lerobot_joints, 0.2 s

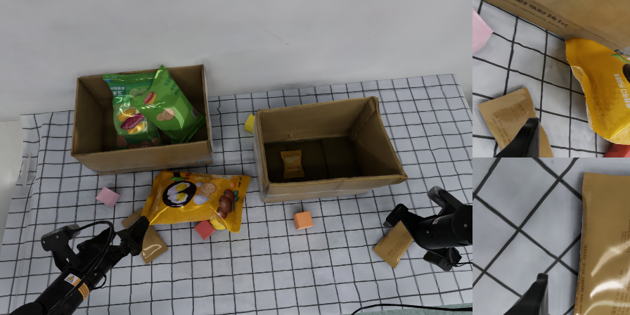R joints -14 88 -39 1 44 32, 222 -363 49, 0 0 -100, -75 -66 0, 100. L joints 23 66 -18 95 -38 -109, 271 261 133, 72 -36 -60, 7 -81 58, 100. Camera 176 45 759, 35 -3 -93, -6 -100 1
{"right_j1.pos": -13.9, "right_j2.pos": 87.6, "right_j3.pos": -39.5, "right_j4.pos": 0.5, "right_j5.pos": 44.5, "right_j6.pos": 31.9, "right_grip.pos": 100, "left_j1.pos": 22.9, "left_j2.pos": 65.7, "left_j3.pos": -17.9, "left_j4.pos": 94.8, "left_j5.pos": -37.6, "left_j6.pos": -109.4, "left_grip.pos": 100}

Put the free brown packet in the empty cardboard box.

{"right_j1.pos": -14.5, "right_j2.pos": 87.2, "right_j3.pos": -38.4, "right_j4.pos": 1.3, "right_j5.pos": 43.6, "right_j6.pos": 31.2, "right_grip.pos": 100, "left_j1.pos": 22.9, "left_j2.pos": 65.6, "left_j3.pos": -17.9, "left_j4.pos": 94.8, "left_j5.pos": -37.6, "left_j6.pos": -109.4, "left_grip.pos": 100}
